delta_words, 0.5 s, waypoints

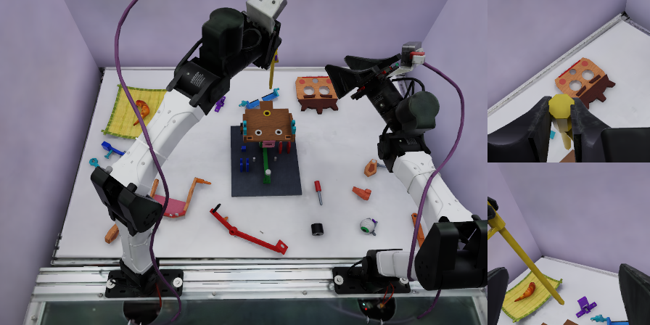R 228 553 568, -56 -34 75, 68 32 66, 81. L 74 512 599, 63 10 77, 76 8 -64, 16. Camera 954, 1 87 49, 100 -1 0

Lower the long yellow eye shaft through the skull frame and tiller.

R left 64 down 129 near 72 tipaway 8 cw 11 tipright 25 open 1 L right 1 down 39 tipnear 10 cw 3 tipleft 3 close 16
